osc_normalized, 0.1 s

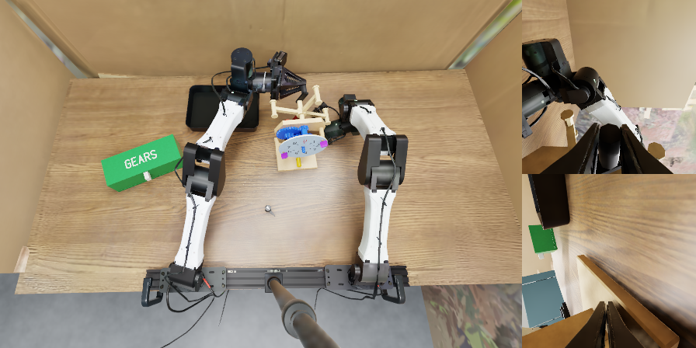R 469 -112 23, -4 86 -50, 3 -50 -86, 0. L 536 -84 238, -8 -100 0, 1 0 100, 18. Camera 33 34 893, 33 1 -94, -1 -100 -1

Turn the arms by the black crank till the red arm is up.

[0.000, 0.000, 0.000, 0.000, 0.000, 0.000, 0.99, -0.001, 0.003, 0.000, 0.000, 0.000, 0.000, 0.73]
